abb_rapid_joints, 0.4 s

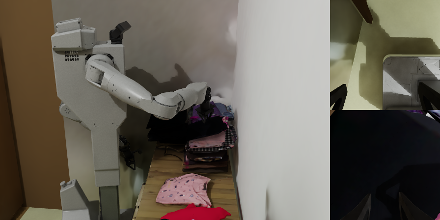R joints -71 -47 82 99 6 -21 69, 608 -111 268, 16 21 -96, 85 46 24, 35. L joints -41 4 0 -94 4 30 -1, 172 242 -208, 37 0 -93, 0 -100 0, 89. Torso joints -167. Base. Head -16 47. Camera 125 -1965 1026, 12 93 -34, 99 -12 0
T_ROB_R: MoveAbsJ [-71.3,-46.9,82.2,99.1,5.8,-21.4,69.1], vmax, fine, tool0;
T_ROB_R: g_MoveTo 35.1;
T_ROB_L: MoveAbsJ [-41.3,4.0,-0.4,-93.6,4.2,30.4,-0.8], vmax, fine, tool0;
T_ROB_L: g_MoveTo 89.1;
Set_torso [-166.6];
Set_base [0.0,0.0,0.0];
Set_head [-15.7,47.4];

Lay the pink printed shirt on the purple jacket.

T_ROB_R: MoveAbsJ [-74.9,-53.3,79.4,105.4,3.3,-21.7,73.7], vmax, fine, tool0;
T_ROB_R: g_MoveTo 55.7;
Set_base [0.0,0.0,0.2];
Set_head [-15.7,47.5];
